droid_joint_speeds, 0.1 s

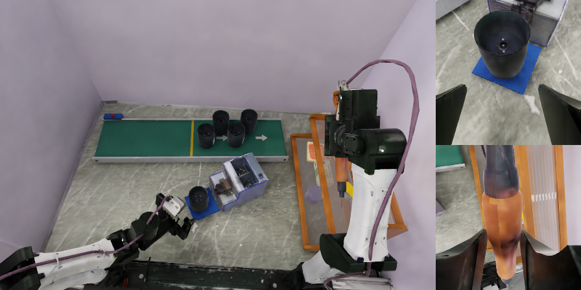R joints 7 94 142 -96 21 -1, 299 -334 401, 65 -28 -71, -11 -95 27, 37. L joints -53 52 8 24 -15 -3, 204 98 85, 75 -58 -33, -61 -79 0, 89. Camera -101 -22 985, 54 2 -84, 6 -100 2

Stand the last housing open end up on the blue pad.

[-0.03, 0.22, 0.36, -0.23, 0.07, 0.00, 0.77, 0.00, 0.00, 0.00, 0.00, 0.00, 0.00, 0.00]
